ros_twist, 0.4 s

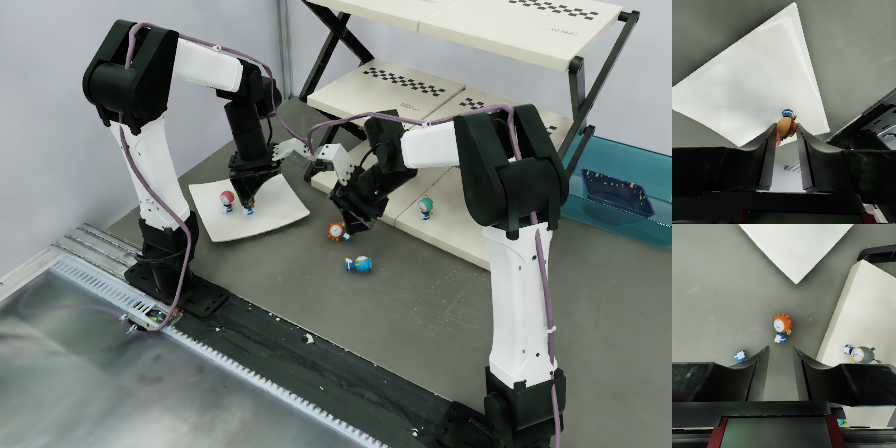R 272 95 60, -1 64 -77, 98 17 13, 37. L 230 312 63, 0 -22 -98, -84 -53 12, 29. Camera -395 -261 700, 65 38 -65, 51 -86 0

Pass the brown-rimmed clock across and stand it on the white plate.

right_twist: {linear: {x: 0.001, y: 0.006, z: -0.013}, angular: {x: 0.00, y: 0.01, z: -0.03}}
right_gripper: {position: 0.037}
left_twist: {linear: {x: 0.003, y: 0.002, z: -0.003}, angular: {x: 0.01, y: -0.01, z: 0.00}}
left_gripper: {position: 0.012}
